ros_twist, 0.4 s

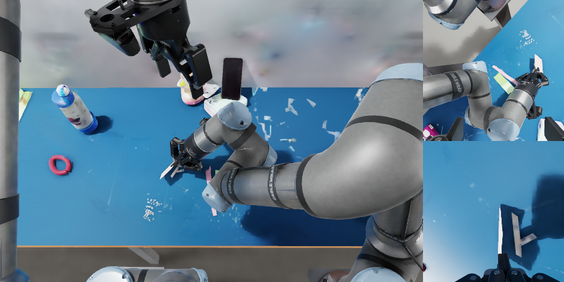R 379 185 48, -6 59 -81, -56 -69 -46, 2. L 327 119 492, -15 -12 -98, 70 69 -19, 88. Camera -19 59 913, 49 1 -87, 1 -100 -1

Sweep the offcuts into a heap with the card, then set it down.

right_twist: {linear: {x: -0.035, y: -0.040, z: 0.003}, angular: {x: 0.01, y: 0.00, z: -0.11}}
right_gripper: {position: 0.000}
left_twist: {linear: {x: 0.000, y: 0.000, z: 0.000}, angular: {x: 0.00, y: 0.00, z: 0.00}}
left_gripper: {position: 0.088}
